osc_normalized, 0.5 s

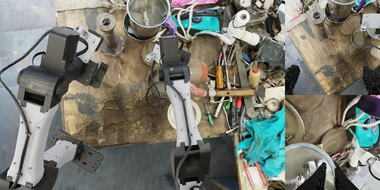R 477 61 168, 51 -7 -86, 86 10 50, 14. L 277 278 405, 48 0 -88, 2 -100 1, 94. Camera 175 55 1188, 12 6 -99, 50 -86 1

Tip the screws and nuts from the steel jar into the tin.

[0.004, 0.004, 0.002, 0.001, 0.007, 0.003, 1.00, 0.000, 0.000, 0.000, 0.000, 0.000, 0.000, -1.00]
